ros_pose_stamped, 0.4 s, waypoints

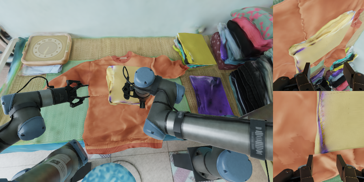R 356 -74 97, 11 -7 -99, 98 -14 12, 41. L 404 234 160, 42 -71 -56, 80 0 60, 57. Camera 72 12 781, 45 -7 -89, -9 -100 4
right_pose: {position: {x: 0.3555, y: -0.0740, z: 0.0967}, orientation: {x: 0.754, y: 0.654, z: 0.019, w: 0.061}}
right_gripper: {position: 0.0409}
left_pose: {position: {x: 0.4044, y: 0.2335, z: 0.1598}, orientation: {x: 0.704, y: 0.535, z: -0.053, w: 0.464}}
left_gripper: {position: 0.0571}

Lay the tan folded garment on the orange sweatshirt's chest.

right_pose: {position: {x: 0.3480, y: -0.1357, z: 0.2086}, orientation: {x: 0.754, y: 0.654, z: 0.024, w: 0.063}}
right_gripper: {position: 0.0504}
left_pose: {position: {x: 0.4185, y: 0.2445, z: 0.1990}, orientation: {x: 0.706, y: 0.535, z: -0.051, w: 0.461}}
left_gripper: {position: 0.0594}
